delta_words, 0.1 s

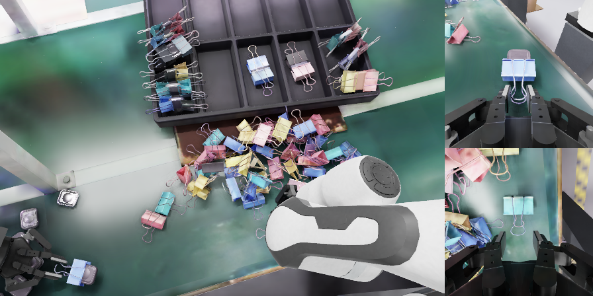R 118 848 161, -33 94 -4, 8 -1 -100, 38. L -366 896 78, 77 62 -17, -19 -3 -98, 22. Camera 936, 0 93 37, 100 0 0

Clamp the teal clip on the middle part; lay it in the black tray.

R left 9 down 21 away 1 tipright 1 open 1 L right 6 up 4 away 1 tipaway 1 ccw 1 tipleft 6 close 22
